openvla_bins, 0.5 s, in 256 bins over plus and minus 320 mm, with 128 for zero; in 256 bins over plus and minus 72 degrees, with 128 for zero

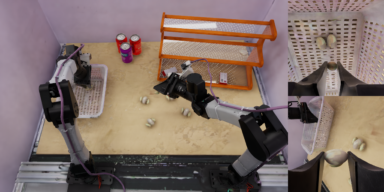R 70 -38 951, -68 -40 61, 60 18 78, 42. L -291 -55 1090, 10 20 97, 100 -2 -9, 18. Camera 963, -4 -51 -86

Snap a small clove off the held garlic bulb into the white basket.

129 128 129 78 100 169 0 129 128 128 129 128 128 104
